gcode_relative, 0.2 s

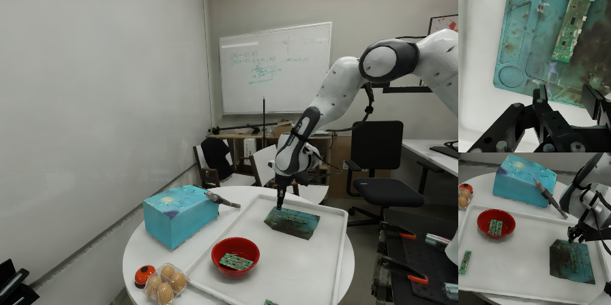R 594 -147 71, 13 -1 -99, -27 96 -4, 45. Camera 302 740 590, 50 -82 -27, -86 -51 -5

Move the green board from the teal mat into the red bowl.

G91 G1 X-15.4 Y-4.3 Z-2.9 A-0.2 B1.8 C-3.8 S44.3
